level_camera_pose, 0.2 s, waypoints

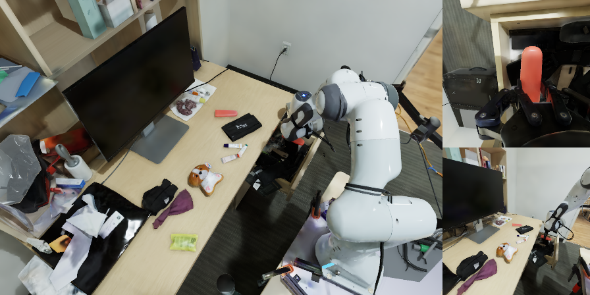R 366 1185 884, 7 99 12, -55 14 -82, 39. Camera 1056, 0 82 57, 100 0 0
R591796471507599512445514418039

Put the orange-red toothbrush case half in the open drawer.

R593798474508599511445514418000
